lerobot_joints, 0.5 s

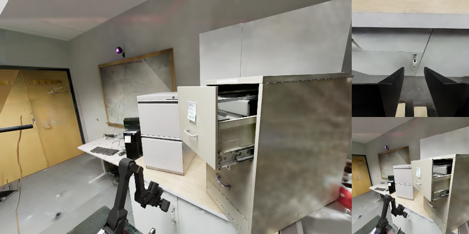R joints 0 113 23 45 0 0, 351 -1 -40, 70 0 -71, 0 -100 0, 34. Camera -264 -572 759, 81 55 -23, 55 -83 -5
{"j1.pos": -0.3, "j2.pos": 113.3, "j3.pos": 22.9, "j4.pos": 45.0, "j5.pos": -0.1, "j6.pos": 0.1, "grip.pos": 40}

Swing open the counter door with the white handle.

{"j1.pos": -2.2, "j2.pos": 150.1, "j3.pos": 44.1, "j4.pos": 58.0, "j5.pos": -1.0, "j6.pos": -0.4, "grip.pos": 40}
